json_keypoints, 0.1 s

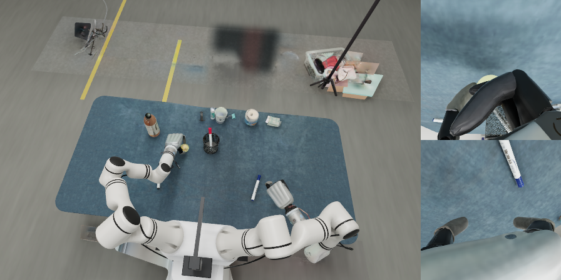R 276 -328 128, 48 -9 -87, 65 71 29, 62, tips 3 87 132, -6 142 144, -16 85 90, -29 92 71, -48 91 67. L 484 149 46, 3 -47 -88, 100 8 -1, 41, tips -1 95 121, 15 134 140, 21 84 89, 45 91 98, 52 87 60. Camera -99 -32 1259, 47 3 -88, 10 -100 2
{"right": {"points": [218.3, -317.1, 232.5, 249.5, -357.3, 116.3, 303.0, -299.1, 139.7], "thumb": [2.7, 86.9, 132.1], "index": [-6.4, 141.8, 144.4], "middle": [-15.6, 84.9, 90.5], "ring": [-28.9, 92.2, 70.7], "little": [-47.9, 90.7, 66.5]}, "left": {"points": [480.9, 205.1, 151.4, 514.5, 150.9, 45.2, 453.6, 146.2, 46.0], "thumb": [-0.7, 95.0, 121.3], "index": [15.0, 133.5, 140.3], "middle": [21.4, 84.2, 88.6], "ring": [45.4, 90.7, 98.0], "little": [52.1, 87.3, 60.4]}}

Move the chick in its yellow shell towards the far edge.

{"right": {"points": [218.3, -317.2, 232.3, 247.5, -359.6, 115.1, 305.0, -296.9, 140.4], "thumb": [2.8, 87.5, 131.6], "index": [-6.5, 141.1, 144.4]}, "left": {"points": [514.6, 208.7, 157.5, 545.3, 155.1, 51.7, 496.0, 149.5, 51.8], "thumb": [-0.6, 94.9, 121.4]}}
